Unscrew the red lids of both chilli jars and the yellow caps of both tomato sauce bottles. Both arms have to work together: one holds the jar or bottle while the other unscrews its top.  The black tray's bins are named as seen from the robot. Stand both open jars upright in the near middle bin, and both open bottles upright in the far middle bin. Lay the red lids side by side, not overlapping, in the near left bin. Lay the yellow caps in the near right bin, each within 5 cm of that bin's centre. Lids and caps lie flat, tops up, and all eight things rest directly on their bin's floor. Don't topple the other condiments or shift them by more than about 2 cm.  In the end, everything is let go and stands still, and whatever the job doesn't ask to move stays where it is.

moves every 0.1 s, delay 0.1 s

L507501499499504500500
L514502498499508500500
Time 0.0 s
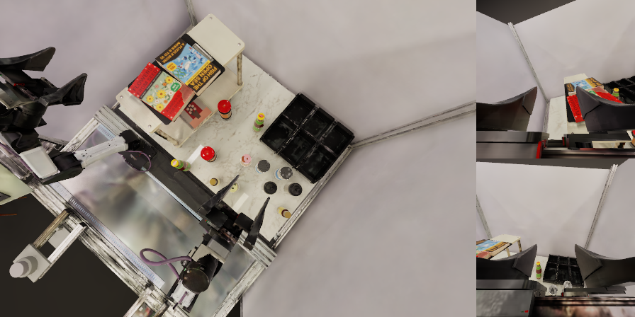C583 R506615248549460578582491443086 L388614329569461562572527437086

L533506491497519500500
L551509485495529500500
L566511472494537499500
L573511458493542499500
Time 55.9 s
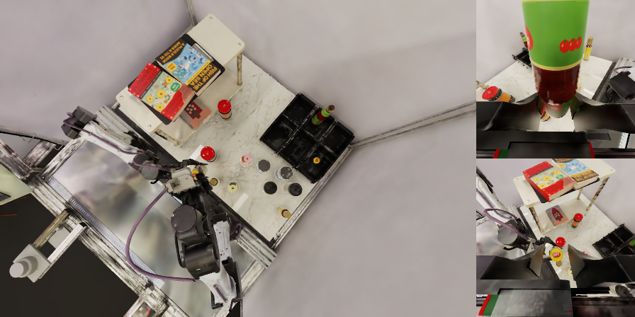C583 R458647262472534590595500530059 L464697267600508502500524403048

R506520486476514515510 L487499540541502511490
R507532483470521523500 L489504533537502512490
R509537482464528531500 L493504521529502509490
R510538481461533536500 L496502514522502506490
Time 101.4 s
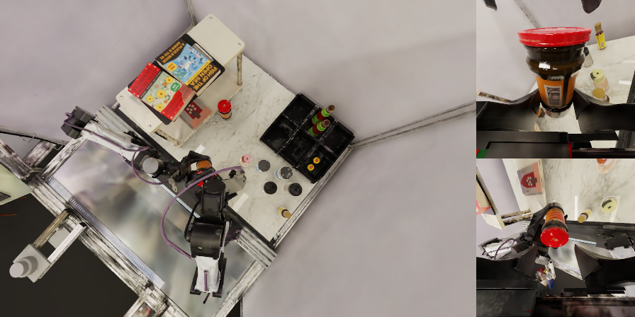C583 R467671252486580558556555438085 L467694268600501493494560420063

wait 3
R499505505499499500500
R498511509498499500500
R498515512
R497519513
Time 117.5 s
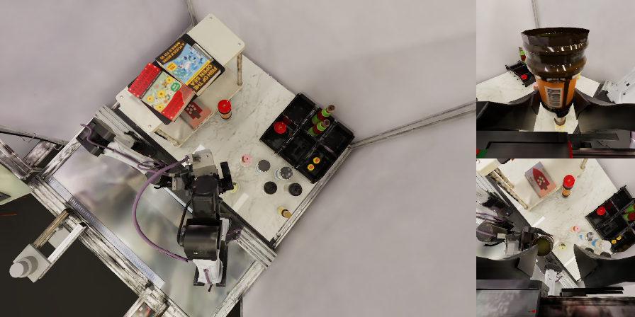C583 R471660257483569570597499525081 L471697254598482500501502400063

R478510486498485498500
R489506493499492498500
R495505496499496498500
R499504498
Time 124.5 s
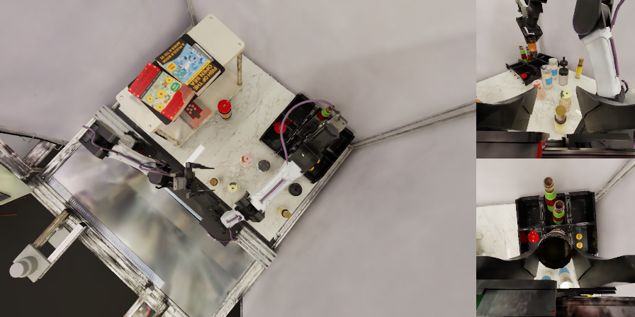C583 R577696300551567554571502430067 L471700254598481501502502400086

R497494498
R497496499
hold
R499505501
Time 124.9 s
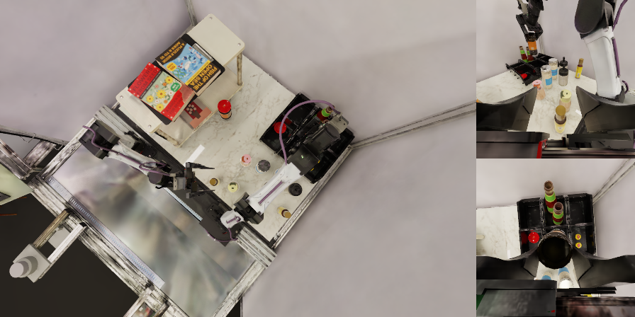C583 R576693299552565555571502430067 L471700254598481501502502400086

R500507501
R500507501
R500507501
R501515502498500502490
R502523504497500503490
R505542507494500506490
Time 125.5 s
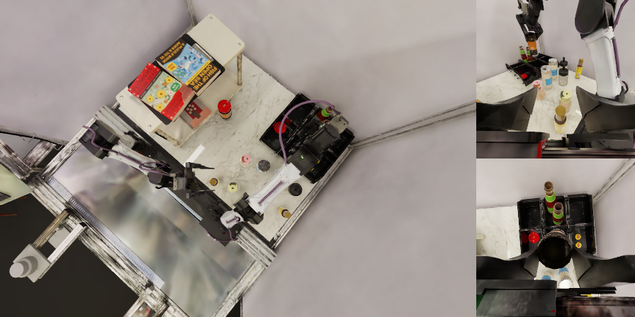C583 R576695299552566554571502430067 L471700254598481501502502400086

R508555510492500507490
R511567514491500508490
R512580515489500509490
R510582515490499509490
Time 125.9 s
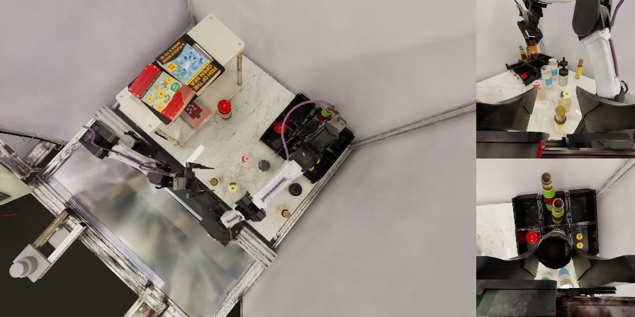C583 R579705301549570551571502429067 L471700254598481501502502400086

R509575513492499507490
R508560512495499504490
R507547512498499502490
R506538510
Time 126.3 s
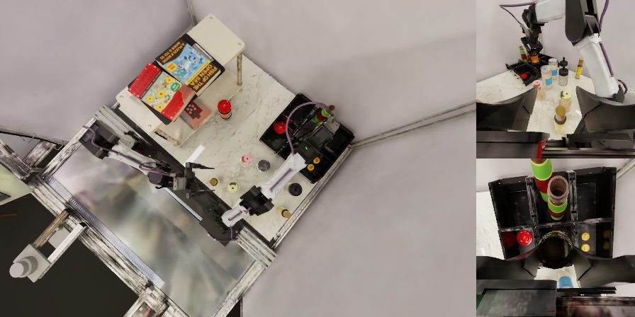C583 R581722303545576547571502429067 L471700254598481501502502400086

R504536507
R501535505497499502490
R500532505497499502490
R499526505497499502490
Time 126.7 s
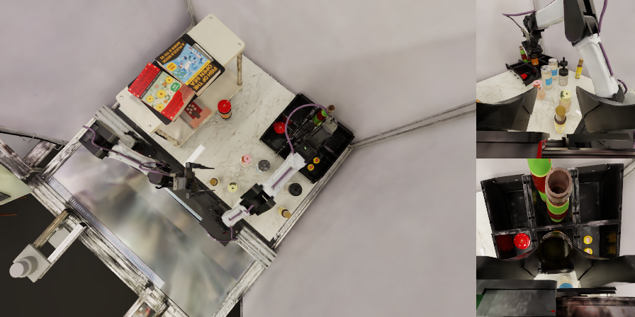C583 R582726304546575547570502429067 L471700254598481501502502400086

R500524504497499502490
R500522504497499502490
R500522504497499502490
R500522504497499502517 L493501500
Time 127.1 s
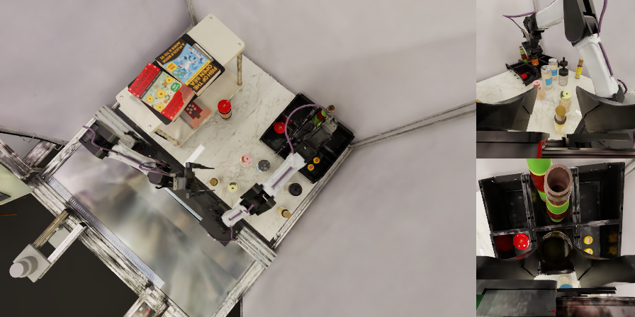C583 R582727304546575547570502429067 L471700254598481501502502400086

R500521504497499502518 L486502500
R499520503498499502516 L469504501500500501500
R492525497494499505500 L454506504
R484522489492499507500 L449503507500499501500
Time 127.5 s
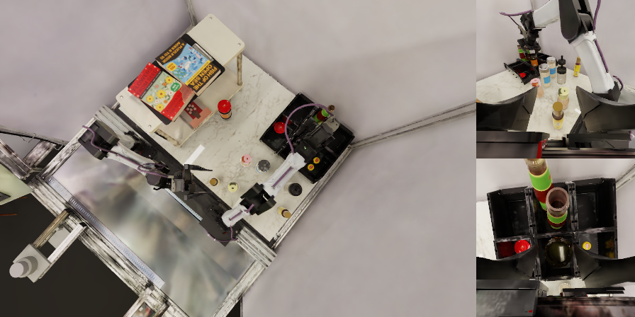C583 R585725307550570551570501429083 L465703251599483498499503400086

R479515483492499508500 L452496510
R471496474493499507500 L466496512498497499500
R463479465494498507500 L475501512499496500500
R449464473496491506500 L486503511500496501500
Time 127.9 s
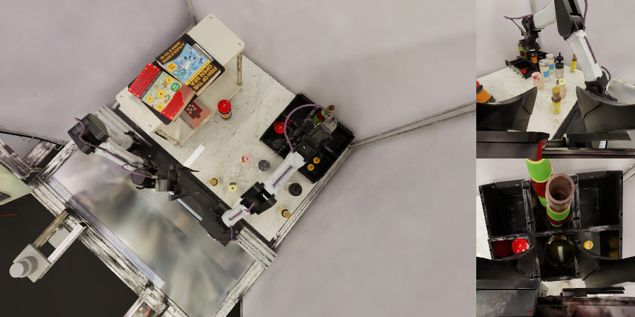C583 R581729304547574547571500429084 L453701251598482498499501400086

R442451486500484503500 L492504510501497501500
R428449503503474502500 L495503510
R414459513503465504500 L495503509
R404472518502459505500 L495503509
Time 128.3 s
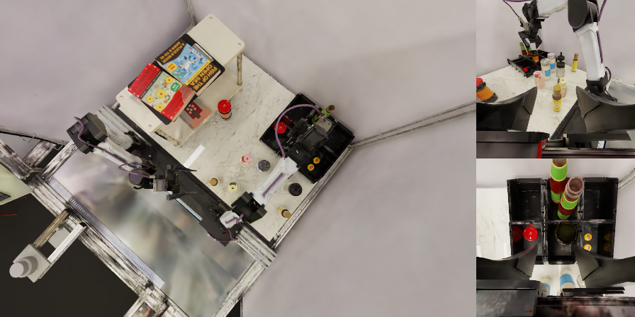C583 R567712305542570559581501442084 L452701252598482500500501400086

R401479519502456505500 L495503509
R399491518502454504500 L496501507
R399497518502452504500 L498499504
R399504517503452503500
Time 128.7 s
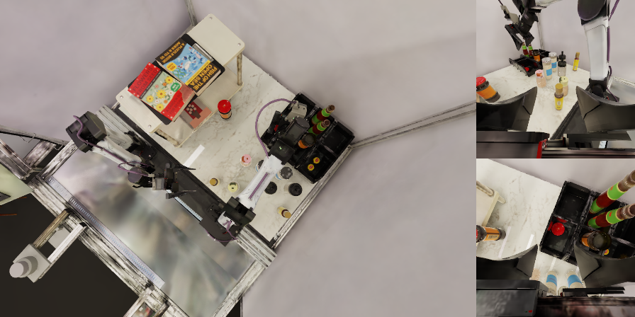C583 R541707316514567573598502480084 L451702254598482501501501400086

R401507518505452503500
R401509517506452503500
R402506518507452502500
R408507520508455502500
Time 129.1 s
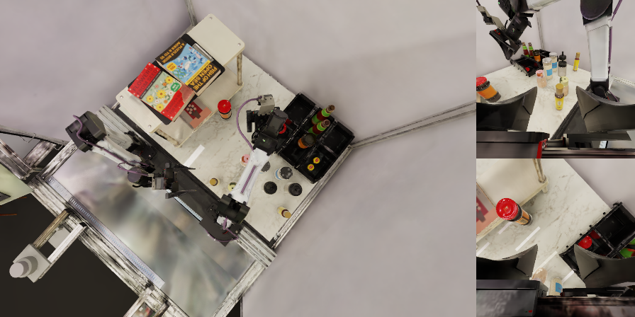C583 R514710325480563575597502524084 L451702254598482501501502400086

R414516521506458503500
R432525521503469504500
R449527521501479504500
R468518513500488504500
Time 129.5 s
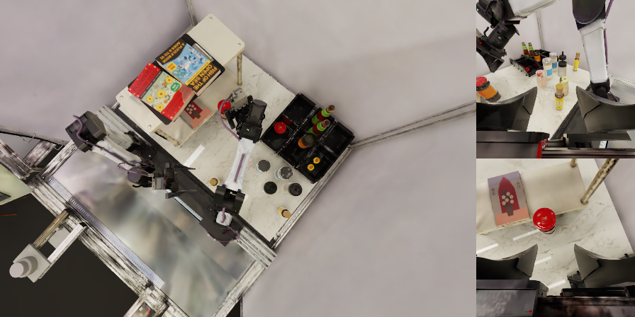C583 R491717334456560567584500555084 L451702254598482501501502400086

R479509509500493503500
R488500502500496503500
R491497498500497503500
R493497495499497504500
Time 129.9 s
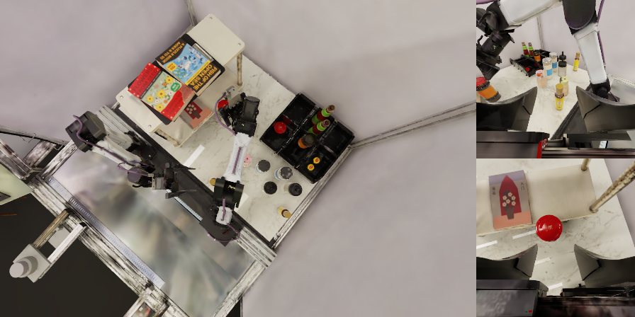C583 R488720338454558567582498558084 L451702254598482501501502400086

R493499493498497504500
R493500492497497504500
R492501491496497504500
R493501491496497504500
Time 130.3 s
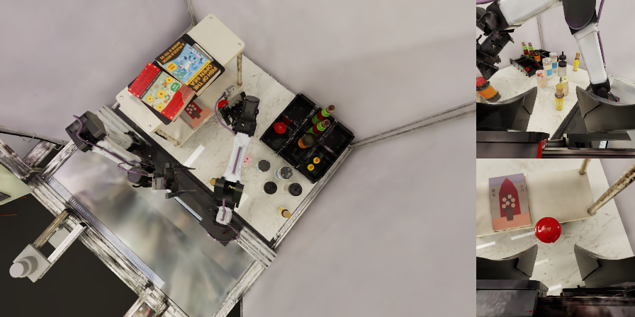C583 R488719339454557568581497558084 L451702254598482501501502400086

R494501492496498503500
R496500494497498502500
R498499496
hold
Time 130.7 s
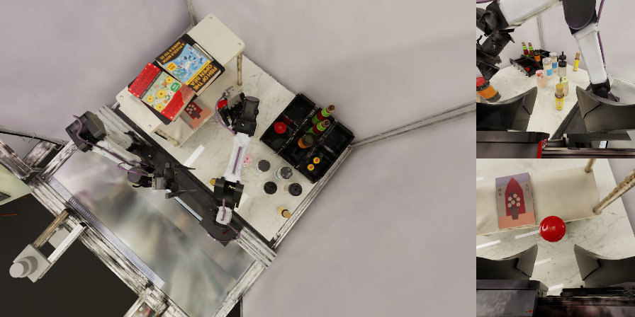C583 R486719337451558565580502560084 L451702254598482501501502400086

hold
hold
hold
hold
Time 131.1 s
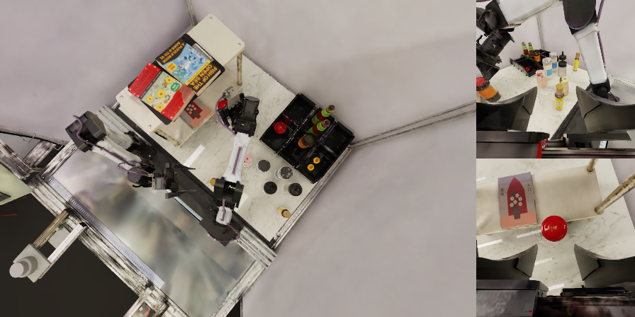C583 R486719336450558564580502560084 L451702254598482501501502400086

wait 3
R496502505
R491504508
R484512516
R479520524
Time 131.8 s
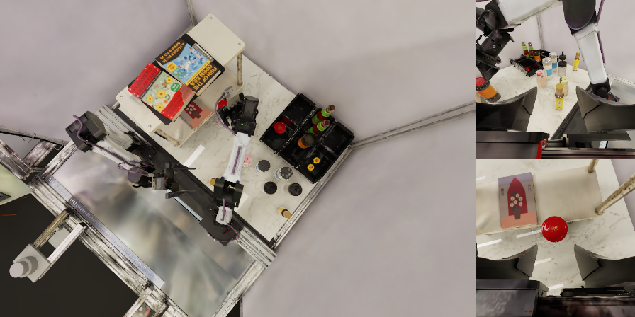C583 R484720337449558564579502561084 L451702254598482501501502400086

R479526528
R483527529500504500500
R491519523501505499500
R497510519502505499500
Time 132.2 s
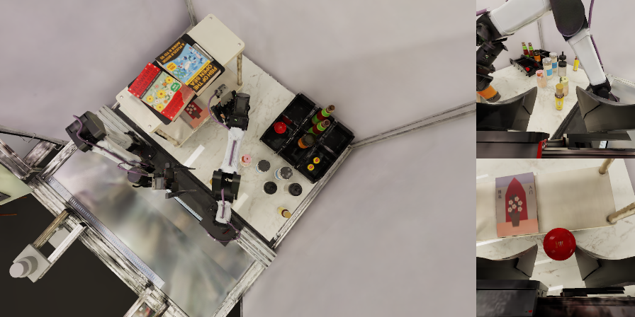C583 R477728344448558562578503563084 L451702254598482501501502400086

R500504513502504499500
R502500510502504499500
R503499508501504499461
R503500506501504499461
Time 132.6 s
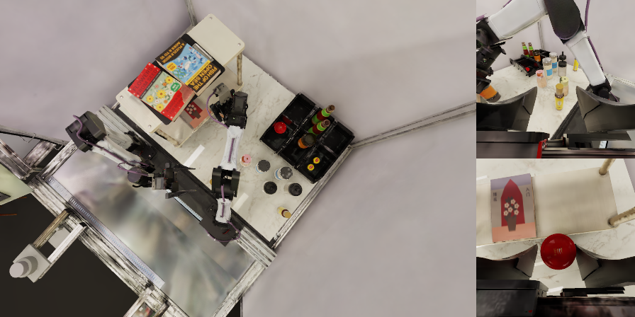C583 R476729345449558563579502562073 L451702254598482501501502400086

R502501505500503499472
R502502505500503499478
R502501504500502499478
R501501504501502499478
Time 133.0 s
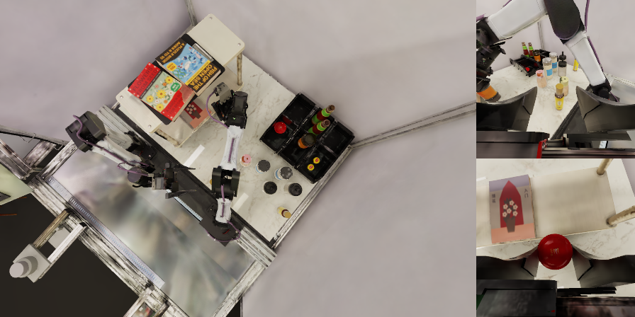C583 R477729346449558564580503560067 L451702254598482501501502400086

R503493503502501499490
R504485501504500499490
R509474496504500499490
R513462492505499499490
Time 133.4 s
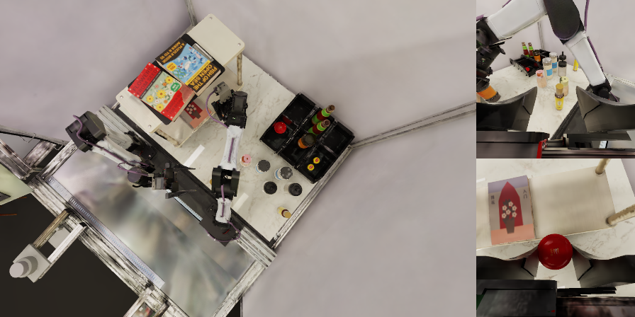C583 R477729346450558564580503560067 L451702254598482501501502400086

R523451480505499499490
R532440469505499499490
R539428459507499499490
R539417453509498500490
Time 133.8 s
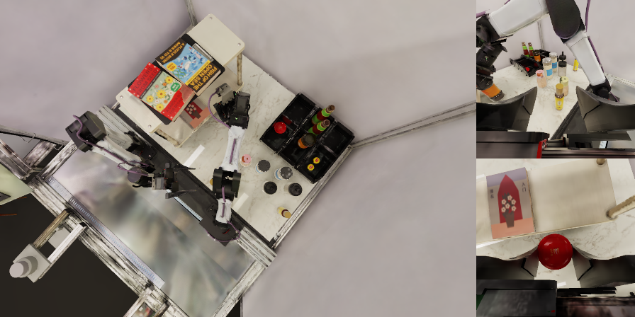C583 R483728340452563561581506558067 L451702254598482501501502400086

R528400448512496500490
R513390444513494502490
R496386438513493503490
R486386433513493503490
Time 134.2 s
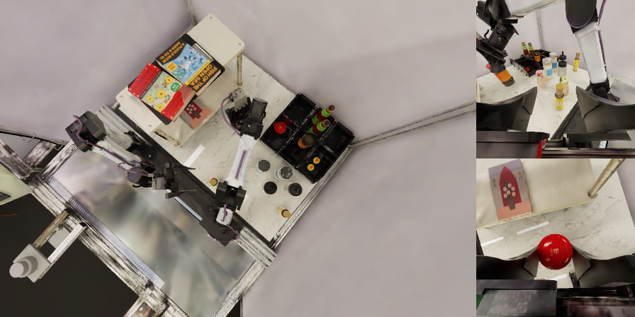C583 R495714329457565562584504554067 L451702254598482501501502400086

R477400428513496503490
R471415425512499504490
R465436425511503504490
R462457425508506505490
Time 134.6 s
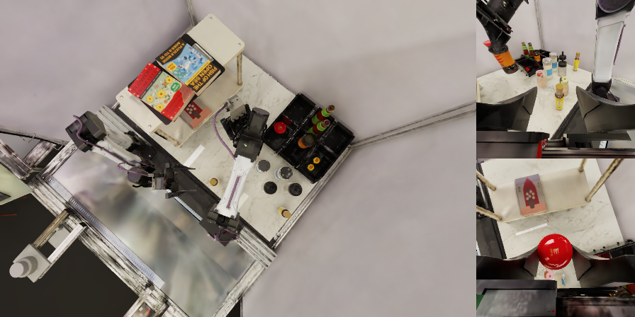C583 R490689308459561568585498553067 L451702254598482501501502400086

R461471430507509505490
R463475436508511503490
R464474441509513502490
R468472444511514501490
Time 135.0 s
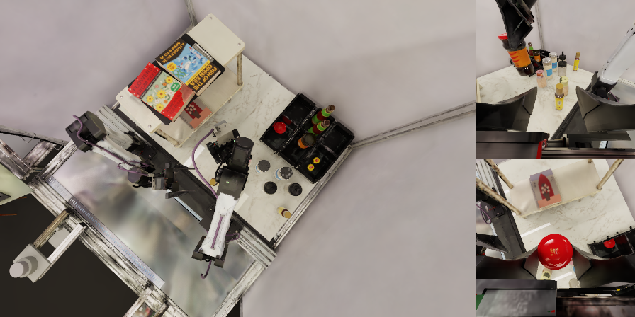C583 R478687284464562570589502545067 L451702254598482501501502400086

R470473445511515502490
R472477445510516503490
R477482452508516503490
R483486459505516504490
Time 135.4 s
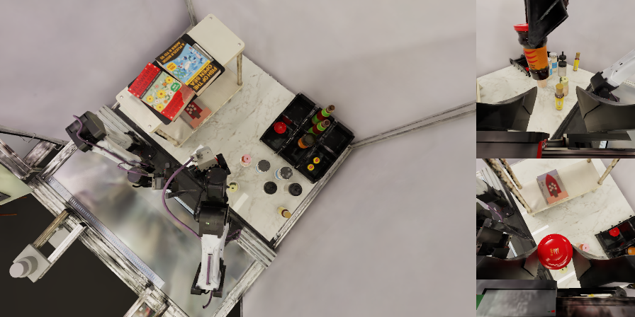C583 R466681266471558576593498536067 L451702254598482501501502400086

R493489475504515503490 L507499500
R501491488504514503490 L514497500
R507491499505512502490 L530494499
R508489503506509502490 L546489499
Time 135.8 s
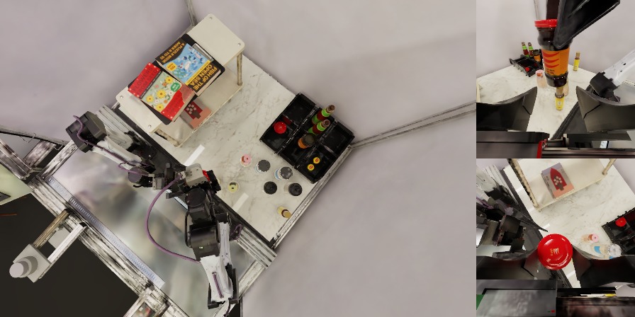C583 R462682257475560576595500531067 L452702254599483501501502400086

R507486504506506502490 L550487497
R504486503506504502490 L547488495
R503485503505503501490 L533493493500503500500
R502483503506502501490 L525494495
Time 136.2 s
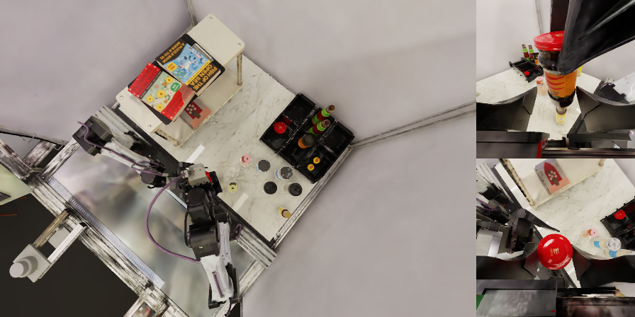C583 R463684256480563575597500526067 L467699254598482502503502400086

R502480504507502502490 L514495496
R501478504509501502490 L509494498
R501477505510501502490 L506494499
R500477505510501503490 L506494500
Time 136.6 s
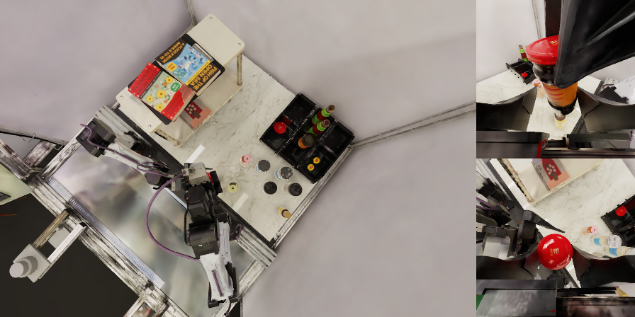C583 R464684256481565573597500525067 L469700253599483500501503400086

R500478505510501503490 L506493501
R500479505510501502490 L506493501
R499484505508501502490 L505494501
R499488505507501502490 L503497500
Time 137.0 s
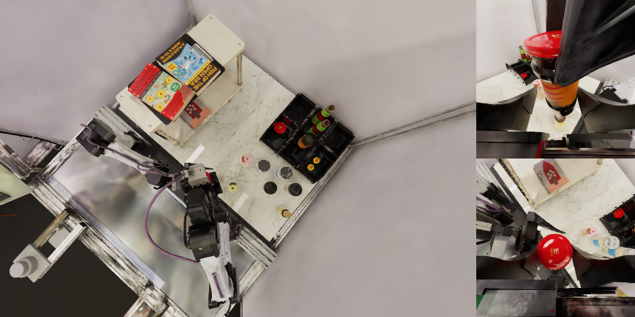C583 R464681256480562576597500525067 L470699253598483501501502400086

R500492505504501501490
R500496505
R500498503
R500500502
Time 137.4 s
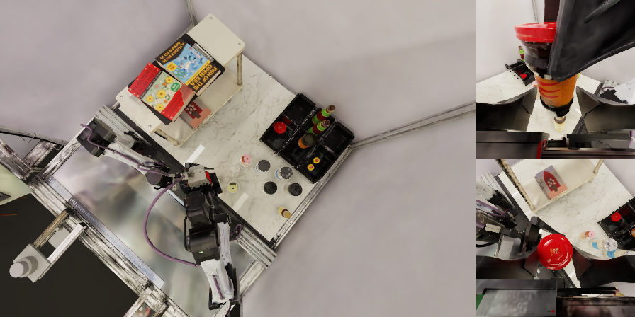C583 R464678257480558579597500524067 L471698253598483500501502400086

hold
hold
hold
hold
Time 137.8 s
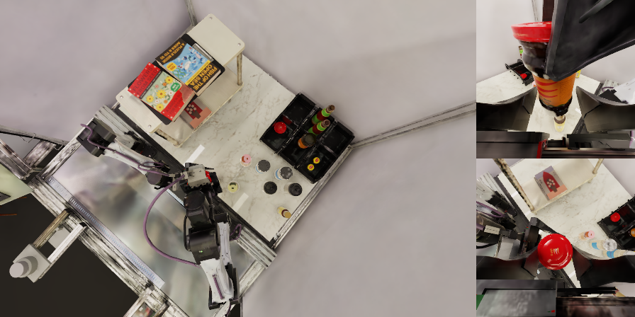C583 R464679257481558579597500524067 L471698253598483500501502400086

hold
hold
L500500502500500500460
L500500503500500500460
L500499503500500500471
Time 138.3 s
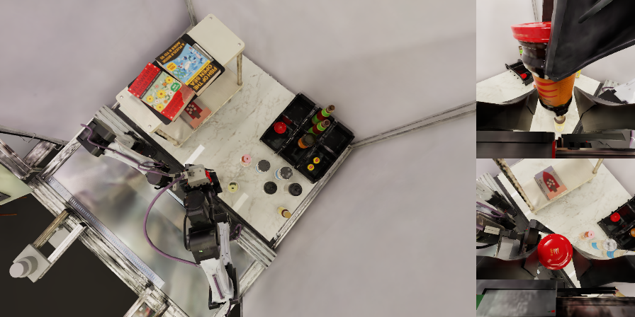C583 R464679257481559579597500523067 L471698254598483501501502400064

L499499501500501500484
L498499501500501500484
L498500501500500500484
R499500500500499500514 L498499501
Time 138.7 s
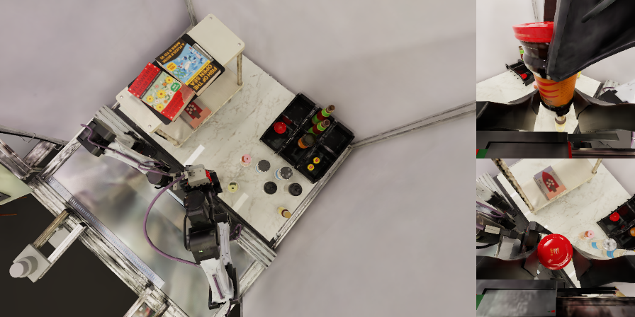C583 R464679257481558579597500523067 L471698254598483500501502400064

R499500500500499500514 L498499501
R499500499500499500512 L498500501
R500511495495499499500 L498491501497500497490
R501514491490499498500 L497479506500500494490
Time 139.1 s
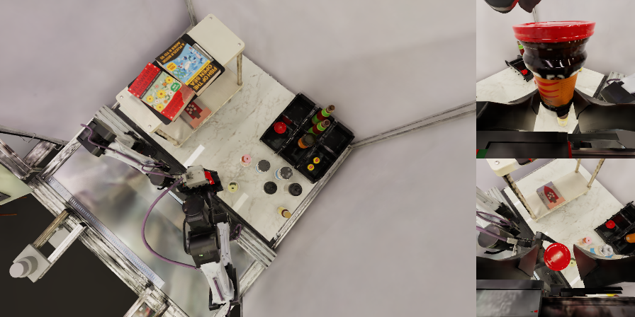C583 R464672259480549585597500523080 L471705254600491500500508400064

R502507492489499498500 L497474510505500494490
R502493492489500498506 L494471522521501498490
R502482492491500498506 L490468532534501502490
R504490489488505503505 L488462536539502502490
